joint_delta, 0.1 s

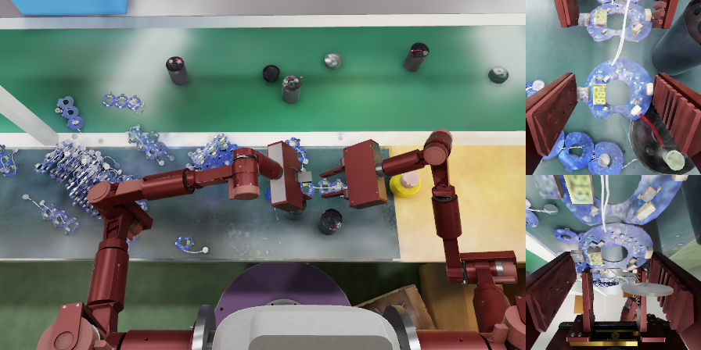R joints 131 -71 -105 -96 79 104 132, 405 -104 107, -3 74 -67, -100 -3 1, 52. L joints 23 82 -17 -101 -70 76 1, 402 -46 101, 3 -52 -85, -100 -6 0, 52. Camera 76 56 1126, 33 1 -94, 0 -100 -2

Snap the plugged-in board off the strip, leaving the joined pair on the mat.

R500504503499502504501458 L500499500500500501500459
